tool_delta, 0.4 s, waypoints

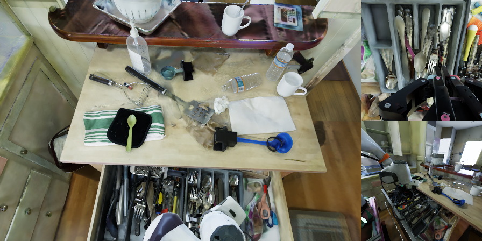R 101 787 36, 2 98 18, -100 1 10, 7. Camera 802, 1 89 46, 100 -1 0

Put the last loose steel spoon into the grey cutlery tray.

R516491615500501500493
